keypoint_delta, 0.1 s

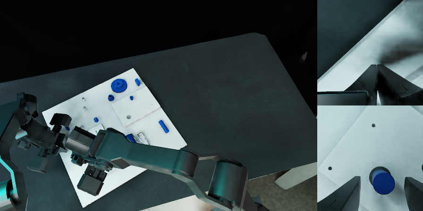R -192 748 207, -34 93 13, 36 0 93, 34. L -325 783 262, 25 97 -6, 24 0 97, 0. Camera 807, -1 88 48, 100 2 0

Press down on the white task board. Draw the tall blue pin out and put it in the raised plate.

R499509500504501504501501496 L499506500502499499502498499
